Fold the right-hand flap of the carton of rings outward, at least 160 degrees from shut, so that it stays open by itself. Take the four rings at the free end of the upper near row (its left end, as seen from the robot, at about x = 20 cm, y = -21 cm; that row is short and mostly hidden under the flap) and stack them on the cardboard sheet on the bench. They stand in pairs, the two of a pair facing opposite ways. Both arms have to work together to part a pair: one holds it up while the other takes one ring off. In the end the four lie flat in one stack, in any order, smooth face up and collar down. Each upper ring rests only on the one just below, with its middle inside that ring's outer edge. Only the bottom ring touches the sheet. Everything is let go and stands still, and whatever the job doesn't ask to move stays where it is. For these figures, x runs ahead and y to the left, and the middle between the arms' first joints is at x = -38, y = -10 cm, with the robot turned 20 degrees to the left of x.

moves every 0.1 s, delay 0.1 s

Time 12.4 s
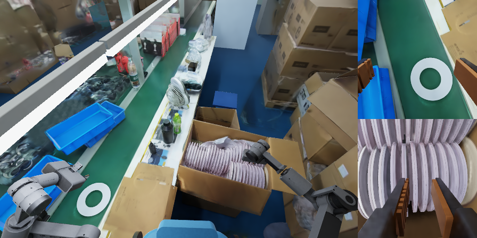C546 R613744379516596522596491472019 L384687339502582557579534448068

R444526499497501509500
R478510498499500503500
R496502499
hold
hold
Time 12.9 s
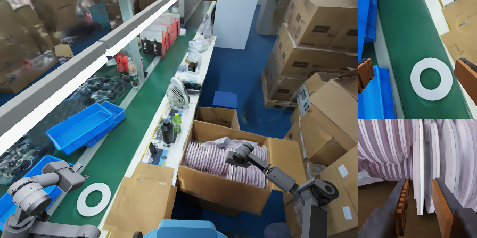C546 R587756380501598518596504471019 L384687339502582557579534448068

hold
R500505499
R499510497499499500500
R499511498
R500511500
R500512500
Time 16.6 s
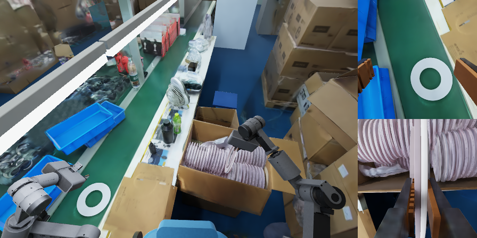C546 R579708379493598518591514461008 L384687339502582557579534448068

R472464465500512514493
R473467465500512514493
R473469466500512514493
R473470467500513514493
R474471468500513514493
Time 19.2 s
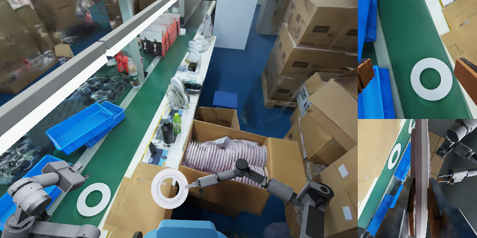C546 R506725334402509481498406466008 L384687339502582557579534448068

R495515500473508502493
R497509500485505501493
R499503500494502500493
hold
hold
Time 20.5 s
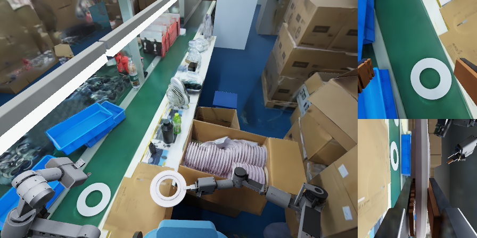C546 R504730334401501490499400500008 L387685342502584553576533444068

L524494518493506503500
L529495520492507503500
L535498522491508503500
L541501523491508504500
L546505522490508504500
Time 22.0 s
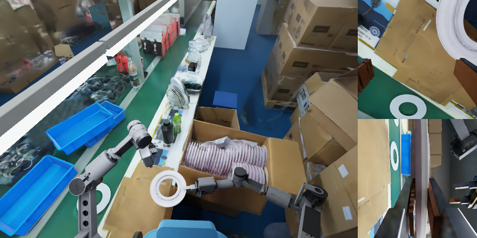C546 R504730334401500490499400500008 L461705361504600505539503408068

L537525490494505500500
L530520490495504500500
L522515492496503500500
L513509495
L505504498
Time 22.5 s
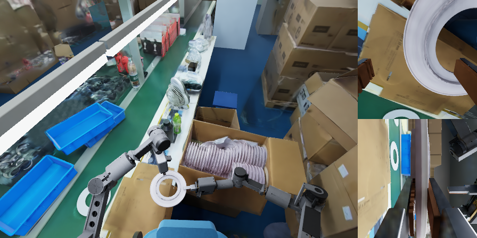C546 R504730334401500490499400500008 L476715356503600495532494405068

hold
hold
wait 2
L500500500500501500479
L500500500500501500479
L500500500500500500493
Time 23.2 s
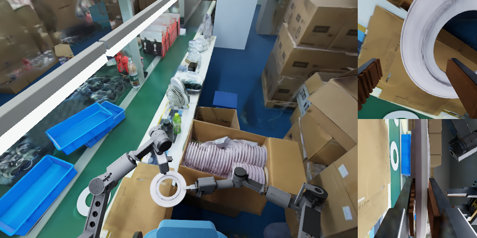C546 R504730334401500490499400500008 L477716355503600495531494405052

hold
hold
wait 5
L500509501
L499530501
L499544500
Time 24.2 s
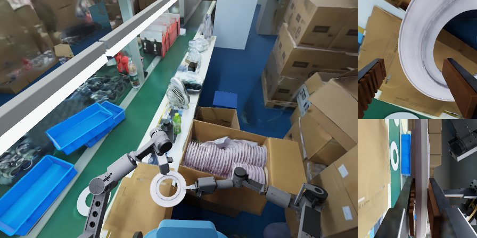C546 R504730334401500490499400500008 L478720355503600495530494405048

L499536498
L499516498
L499504499
hold
hold
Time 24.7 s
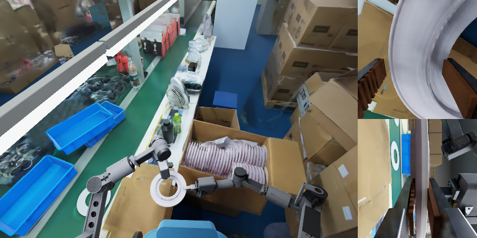C546 R504731334400501490499400501008 L478731355504600495530494405048

hold
L500500500500500500460
L500500500500500500460
L500500500500500500462
L500500500500500500462
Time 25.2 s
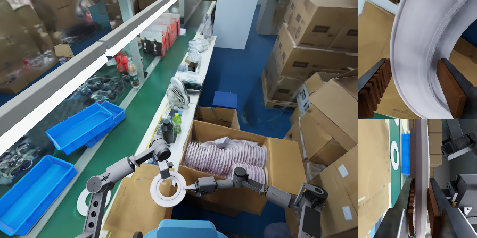C546 R504731334400501490499400500008 L477731355504600495531494405038

L500500500500500500462
R500500500500500500509
hold
hold
hold
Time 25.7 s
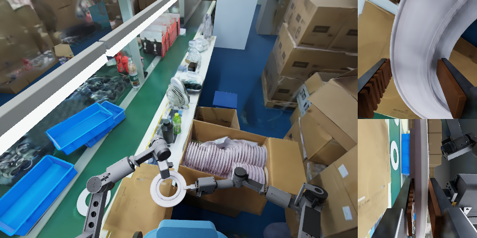C546 R504730334400501490499400500009 L477731355504600495531494405038

hold
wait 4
R500500500500500500490
hold
hold
hold
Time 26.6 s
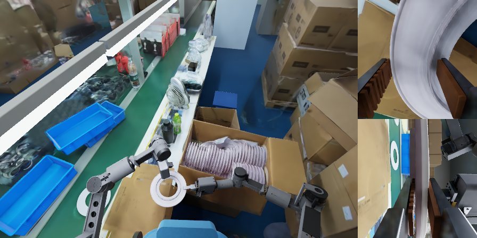C546 R504730334400501490499400500009 L477731355504600495531494405038

hold
R500500500500500500508
hold
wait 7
L500497500
L500494500
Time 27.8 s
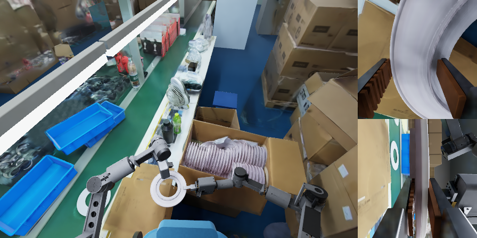C546 R504730334400501490499400500009 L477731355504600495531494405038

L500496494
L500499488
L500500486
L500500486
L502500486
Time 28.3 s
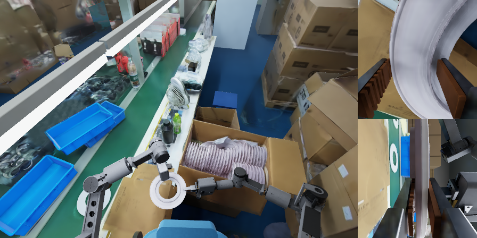C546 R504730333401500489500400500009 L476729352503600496535495406038

L503499486
R500501502 L505500485
L505500486
L506500486
L506500486
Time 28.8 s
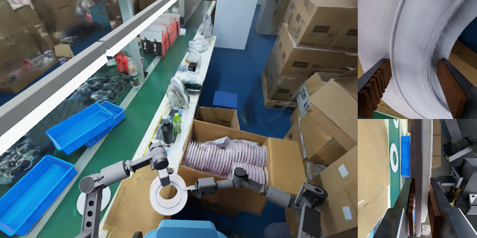C546 R504730333401500489500400500009 L478729345503600496534495406038

L508500487
L510500488
L511500488
L511500489
L511500489
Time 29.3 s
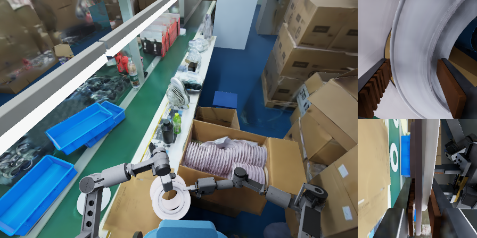C546 R504730333401500489500400500009 L482729338503600496533495406038

L512500490
L514501490
L513500491
L506500496
L499500500
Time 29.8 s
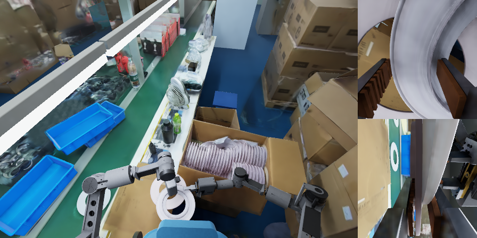C546 R504730334401500490500400500009 L487729334503600495533495406038

L498500501500501499521
L500500500500501500521
L500500500500501500513
hold
hold
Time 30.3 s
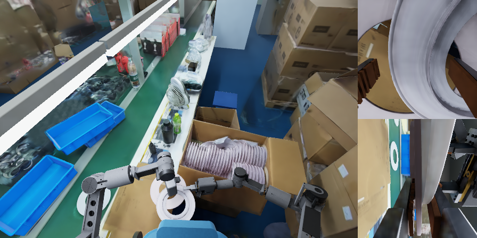C546 R504730334401500490500400500009 L487729334504600495531494405059

hold
L500494500
L500487500
L493483510501498501500
L486482519502495502500
L482478525502494502500
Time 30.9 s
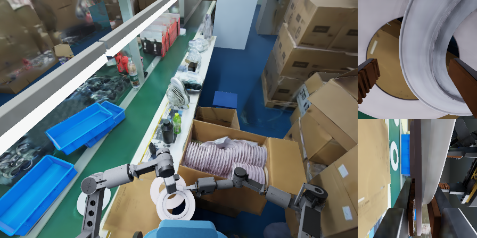C546 R504730334401500490500400500009 L485724336503600496533495406059

L480476528503494502500
L480478527503494502500
L482480524502495502500
L491489513501497501500
L498498502
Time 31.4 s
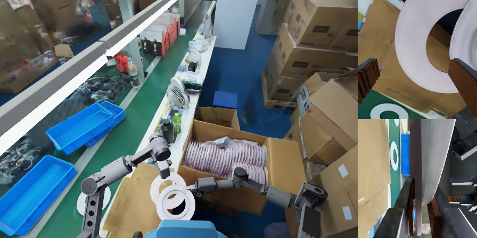C546 R504730334401500490500400500009 L476713350500600500543500410059

hold
hold
hold
hold
L500512502
L499537504
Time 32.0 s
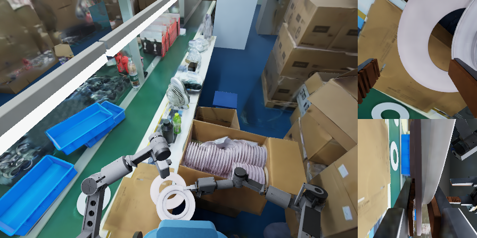C546 R504730334401500490500400500009 L476714350500600500542501409059

L499554502
L500545500
L500520499
L499504500
hold
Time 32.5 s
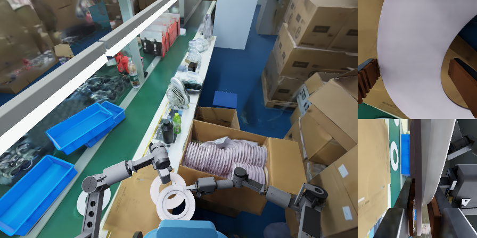C546 R504730334401500490500400500009 L476732350500600500542500409059

hold
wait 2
L500500500500501500460
L500500500500501500460
L501500500500500500460
L501500500500500500460
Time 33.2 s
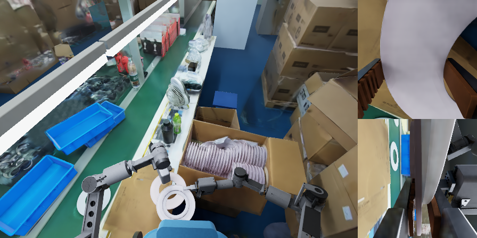C546 R504730334401500490500400500009 L476732350499600500542500409048

L500500500500500500460
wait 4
R504500497
R509500494
R511500493
R511500492 L498499500
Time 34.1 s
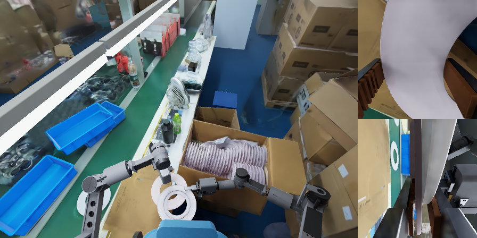C546 R506730333400501491499400500009 L477732350501600500542500409048

R511500492
R511500492
R510500492
R510501493
R510499494500500500490
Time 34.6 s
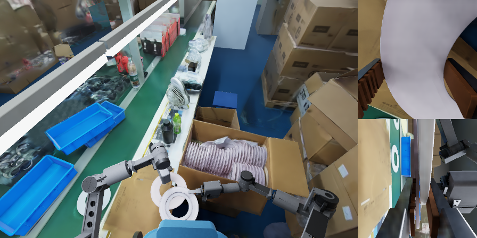C546 R511730328400500490500400500007 L476732350500600500542500409048

R509496494
R510493497500500496500
R511490500501500492500
R513485501503500489500
R515483501503500486497
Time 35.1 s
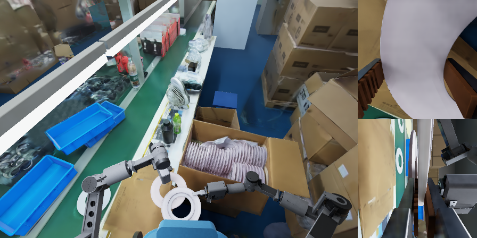C546 R516726326401508489492400501004 L476732350500600500542500409048

R516483502504500486497
R516483501505500487497
R513486501504500489497
R511488501503500491497
R506494501502500495497
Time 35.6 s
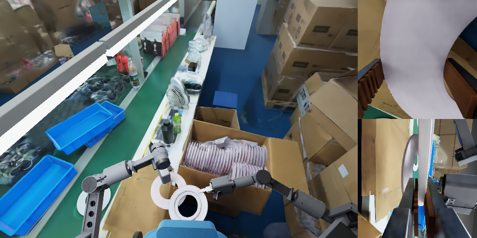C546 R524718326405531490469405499004 L476732350500600500542500409048

R501499501
hold
hold
L494508505
L478527516500500499490
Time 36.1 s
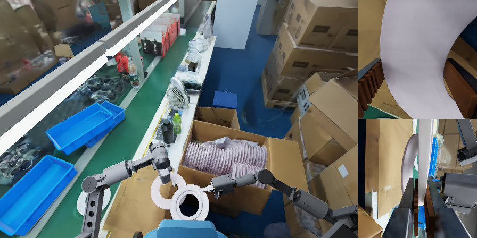C546 R525717326406534491466406497004 L476732351500600501542501409048

L459550525500499498490
L445567524
L440573516
L446565506500500501490
L464542500
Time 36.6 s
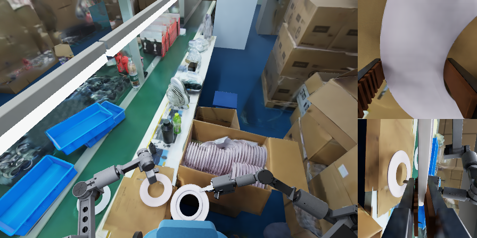C546 R525717326406534491466406497004 L455758361501600501542500409048

L485517498
L497503500
hold
hold
hold
L500500500500500501519
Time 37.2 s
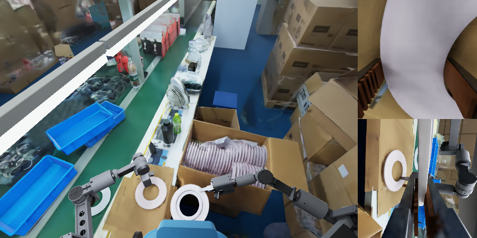C546 R525717326406534491466406497004 L446769361500600500542500409048

L500500500500500501519
L500500500500500500511
hold
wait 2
L501485500
L502469500
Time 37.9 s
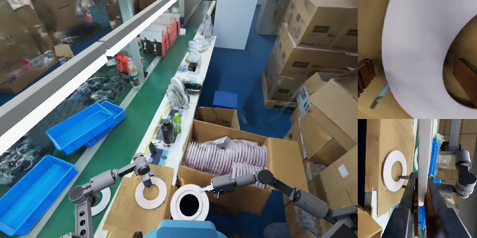C546 R525717326406534491466406497004 L446768361500600500542500409067

L512461499500499498500
L522458498501498495500
L531461497501498494500
L536464496501498493500
L538465495500498493500
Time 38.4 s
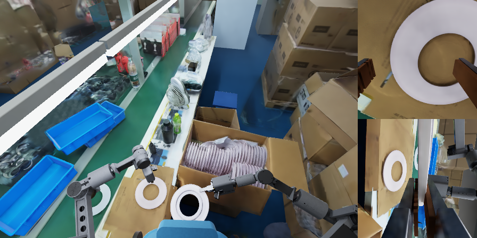C546 R525717326406534491466406497004 L456748360507600501544498410067

L537465496500498493500
L537466496501498492500
L537466496501498492500
L537465496501498493500
L538465496501498493500
